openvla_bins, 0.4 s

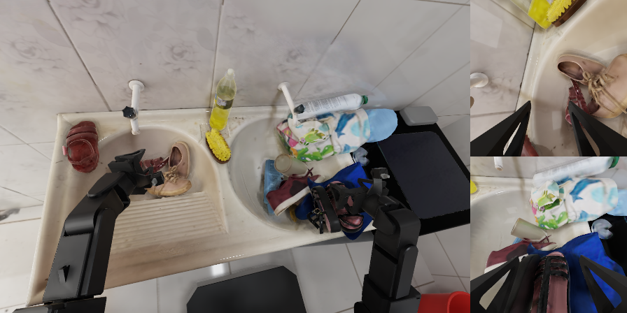R 343 85 643, -25 -42 87, 97 -13 21, 99. L -262 12 611, 18 -53 83, 17 84 51, 59. Camera 638, 18 -42 -89

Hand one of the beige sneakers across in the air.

128 128 128 128 128 128 253 164 119 168 126 116 200 136
